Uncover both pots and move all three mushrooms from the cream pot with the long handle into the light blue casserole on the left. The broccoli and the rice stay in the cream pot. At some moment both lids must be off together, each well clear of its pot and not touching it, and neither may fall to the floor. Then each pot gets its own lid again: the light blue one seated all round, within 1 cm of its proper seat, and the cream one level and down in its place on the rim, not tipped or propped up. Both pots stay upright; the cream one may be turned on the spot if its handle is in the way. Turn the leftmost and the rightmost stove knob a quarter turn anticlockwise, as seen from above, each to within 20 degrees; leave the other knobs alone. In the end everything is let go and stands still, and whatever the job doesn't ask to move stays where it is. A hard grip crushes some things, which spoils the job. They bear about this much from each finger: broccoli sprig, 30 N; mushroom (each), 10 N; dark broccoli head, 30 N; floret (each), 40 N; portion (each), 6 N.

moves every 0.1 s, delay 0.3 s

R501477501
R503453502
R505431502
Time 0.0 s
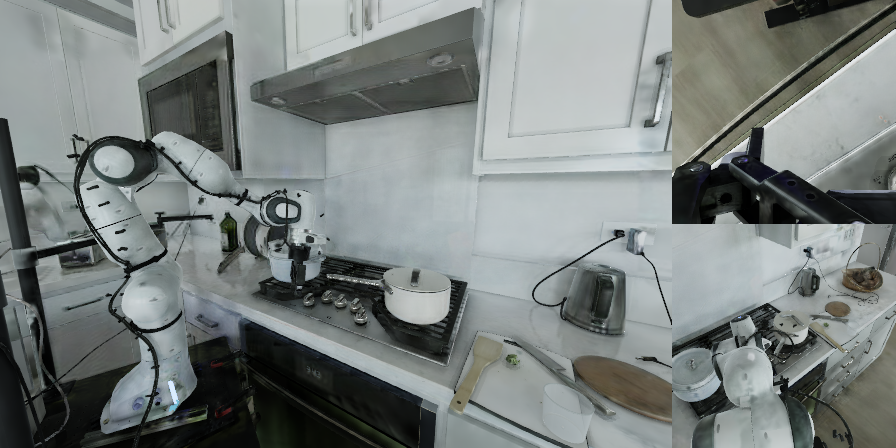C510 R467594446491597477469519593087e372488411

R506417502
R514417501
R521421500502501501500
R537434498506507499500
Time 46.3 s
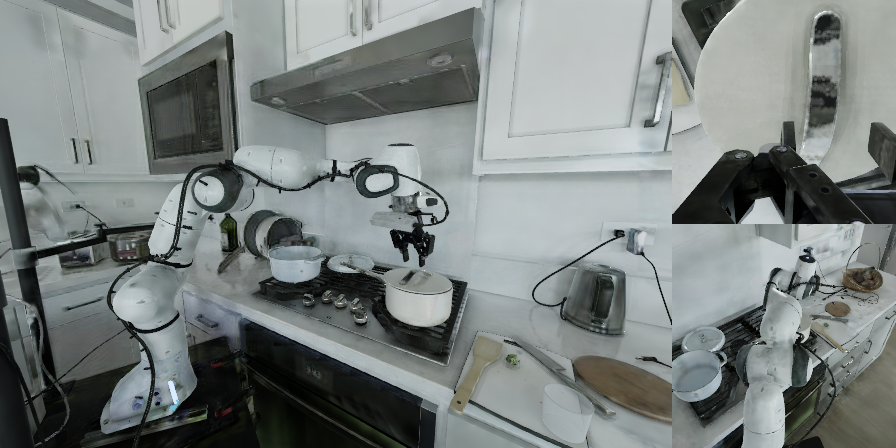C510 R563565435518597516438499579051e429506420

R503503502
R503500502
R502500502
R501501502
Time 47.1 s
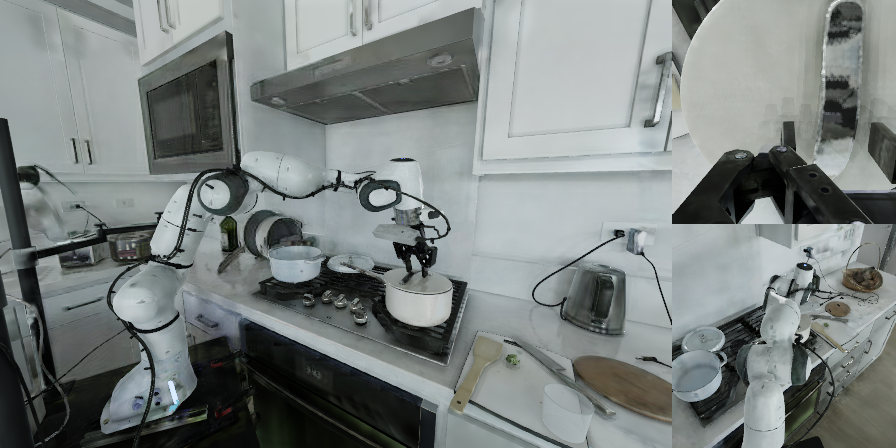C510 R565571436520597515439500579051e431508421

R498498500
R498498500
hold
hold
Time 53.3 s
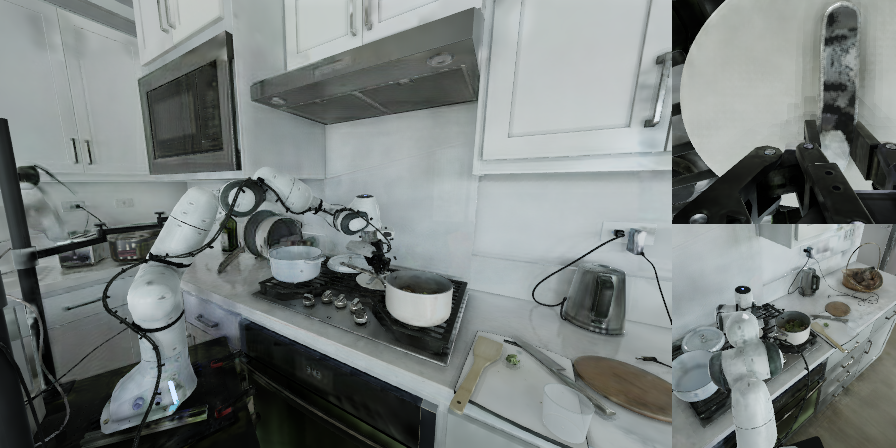C510 R548598502520597516439499579023e428511441

R498475495499500500524
R495453495500500500517
R492433494500500500509
R488421492
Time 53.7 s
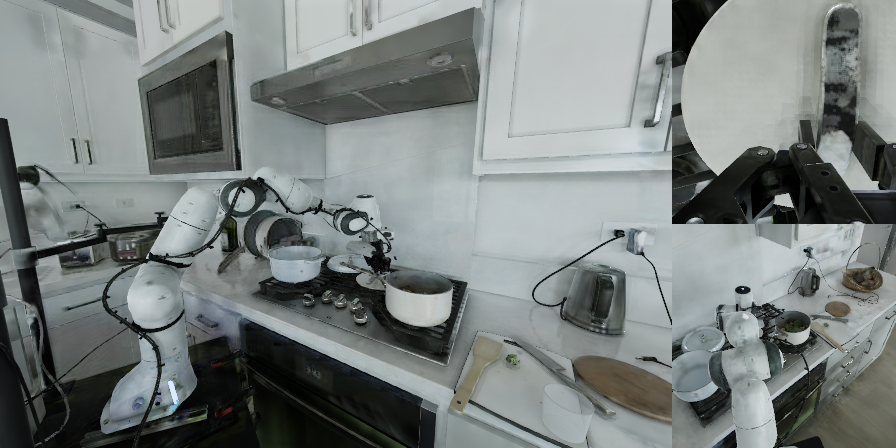C510 R548598502521597516439500579034e428511441

R488419486
R490423480
R498439463499514501500
R506453449499526499500
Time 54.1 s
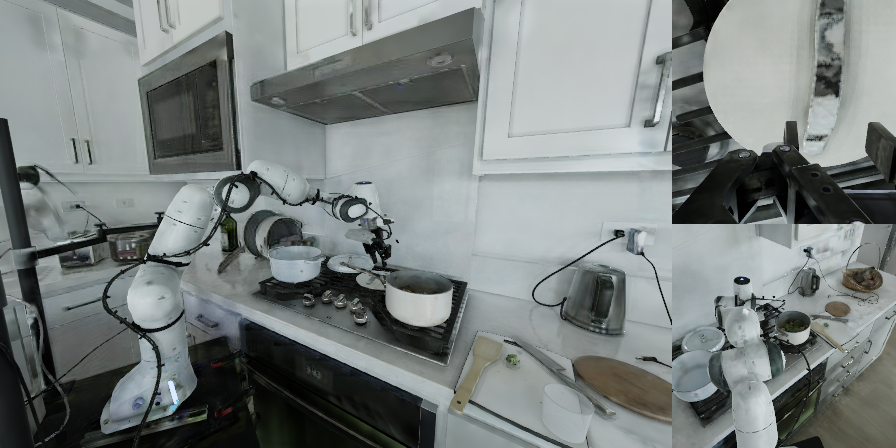C510 R547579501522596517438500579047e424507438

R513473435499536498500
R516488428500540498500
R516497424501542498500
R517499424501542496500
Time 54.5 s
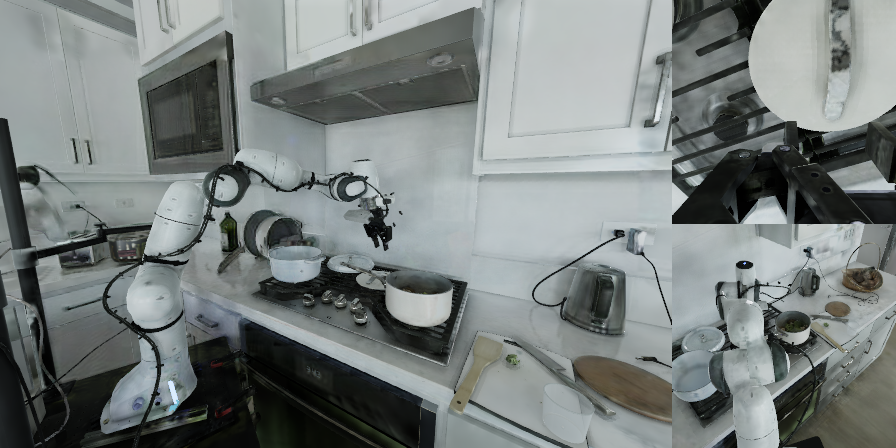C510 R549563488527596512454502589047e420503434

R517499424502542495500
R517498425502542495500
R517499426502542495500
R519500427502543494500
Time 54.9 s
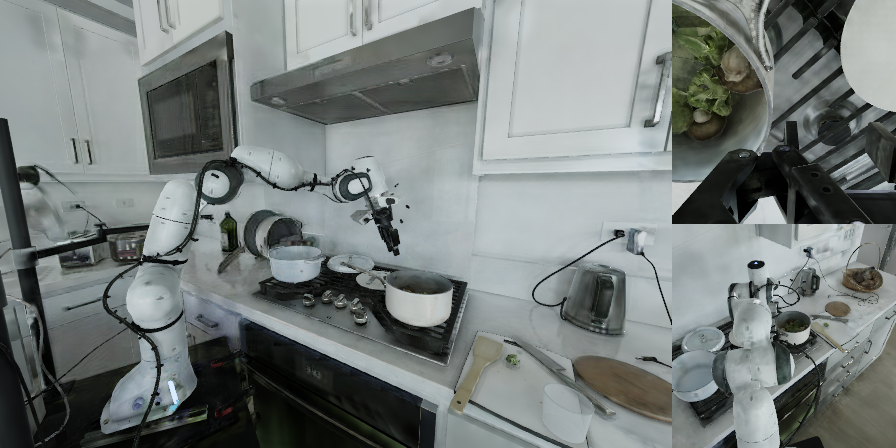C510 R555564467531595501489503599047e419501431

R519506440498545495500
R519513452494546497500
R519519467490547499500
R520520477487548500500
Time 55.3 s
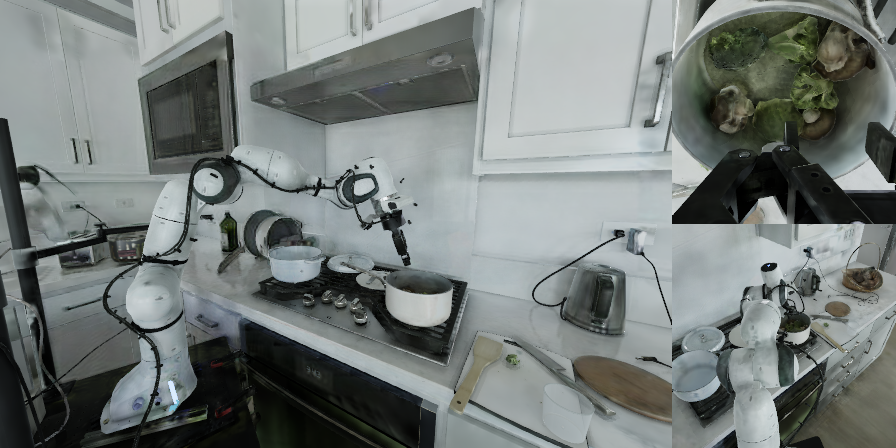C510 R561566440533593486536501593047e422503429

R519511489489535500500
R517502498492521499500
R512493502495510498500
R506488502497506498500
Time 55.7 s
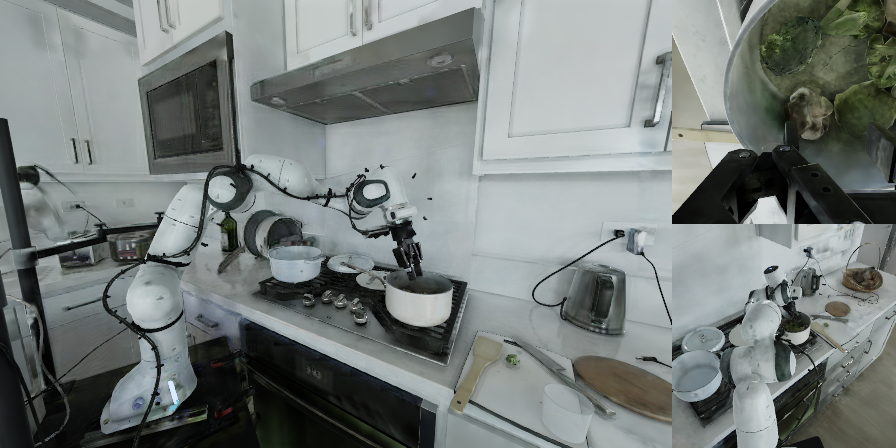C510 R563573430522592469569508572047e428508432

R501485502498504499500
R499487502498504499500
R500490503498503499500
R500495504
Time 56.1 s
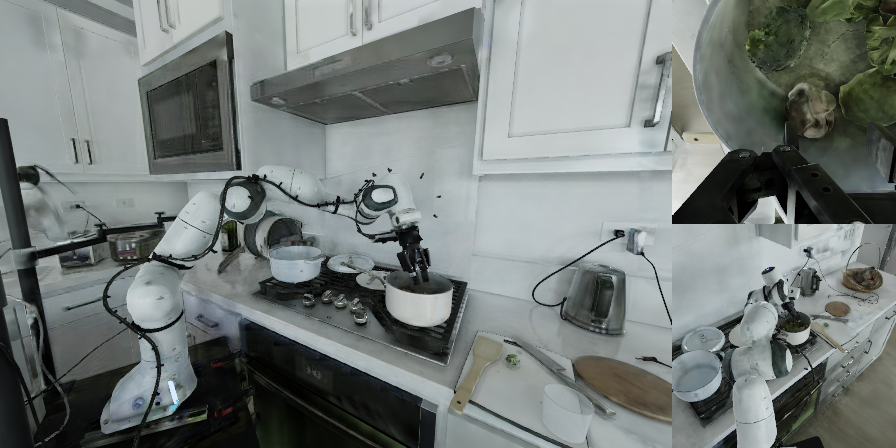C510 R567575429519591462577510563047e435516436

R501500503
R501502500
R501502498
R500501498
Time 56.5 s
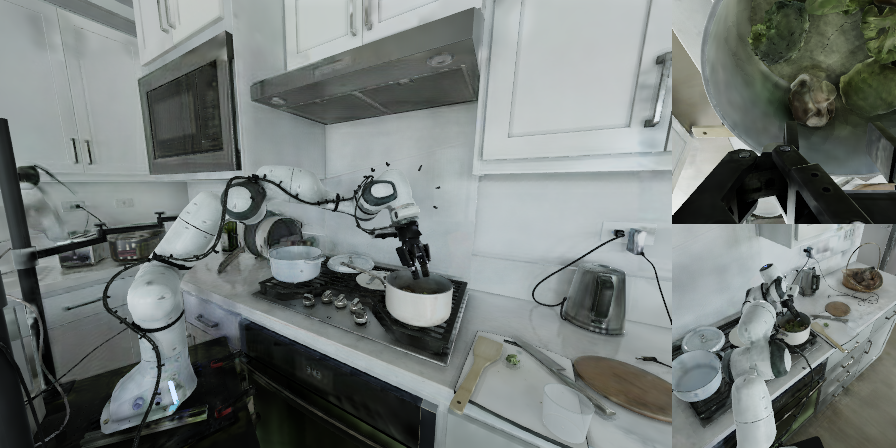C510 R567572431519590460579511561047e435516437

hold
hold
hold
R502510495
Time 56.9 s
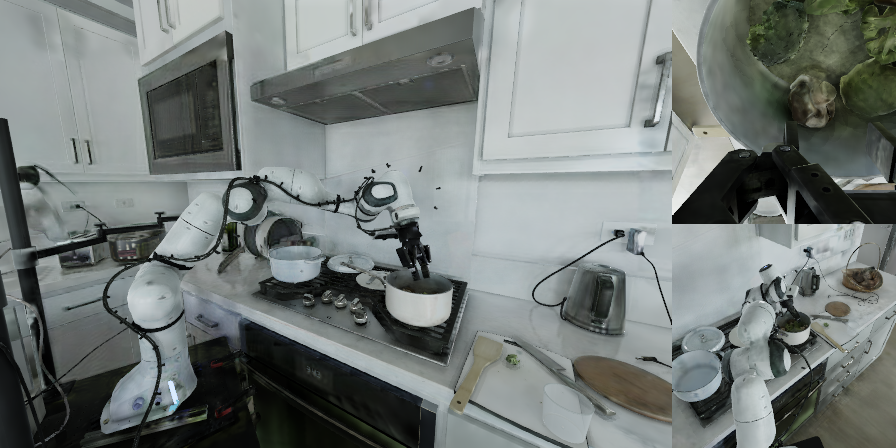C510 R567573430518590460579511560047e436517437

R504520490501499500500
R507531485
R510538483501498500500
R509536484
R508532488501497500500
R506525493502497500500
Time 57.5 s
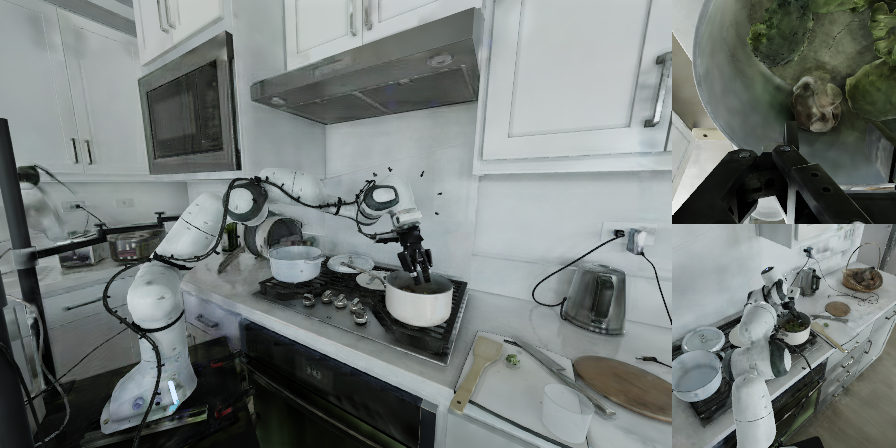C510 R568577427518590459579512560047e436518437

R504519496502497500500
R504516497502497500500
R503516497503497500500
R504516497503497500500
